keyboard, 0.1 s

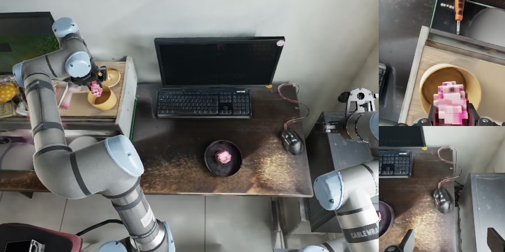R 400 861 475, 1 87 49, 100 0 -2, 88. L -431 993 764, 0 100 0, -97 0 -23, 42. Camera 1292, -5 87 50, 100 5 0

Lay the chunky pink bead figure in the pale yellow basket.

L> f4 x40
